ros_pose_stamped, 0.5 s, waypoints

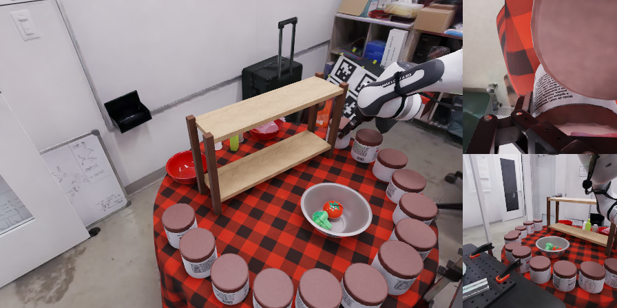R 680 -443 62, 40 -2 -92, 2 100 -1, 88. Camera 294 493 720, 59 -50 -63, -68 -73 -5
pose: {position: {x: 0.6801, y: -0.4434, z: 0.0619}, orientation: {x: 0.007, y: 0.979, z: -0.008, w: 0.204}}
gripper: {position: 0.0876}

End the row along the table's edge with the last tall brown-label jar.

pose: {position: {x: 0.6501, y: -0.4403, z: 0.0980}, orientation: {x: 0.020, y: 0.980, z: -0.004, w: 0.199}}
